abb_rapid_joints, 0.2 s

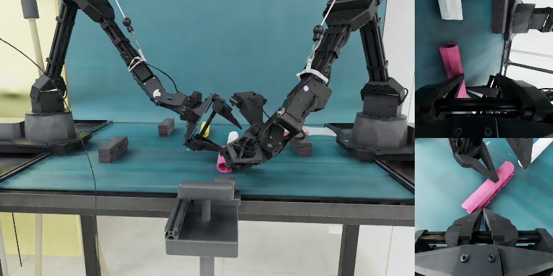R joints 44 33 15 -59 64 132, -168 -72 13, 59 50 -64, 65 -76 1, 0. L joints -16 24 28 -34 -27 -67, -98 -61 64, 0 -87 -50, 0 -50 87, 66. Camera -936 -62 265, 97 7 -23, 7 -100 0
T_ROB_R: MoveAbsJ [44.4,33.3,15.4,-59.3,63.9,132.2], vmax, fine, tool0;
T_ROB_R: g_MoveTo 0.0;
T_ROB_L: MoveAbsJ [-15.7,24.1,28.4,-33.7,-27.4,-67.0], vmax, fine, tool0;
T_ROB_L: g_MoveTo 66.1;

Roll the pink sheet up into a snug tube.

T_ROB_R: MoveAbsJ [43.9,34.1,15.1,-58.8,63.7,132.1], vmax, fine, tool0;
T_ROB_L: MoveAbsJ [-15.9,24.4,28.3,-34.7,-26.4,-66.0], vmax, fine, tool0;
T_ROB_L: g_MoveTo 67.7;
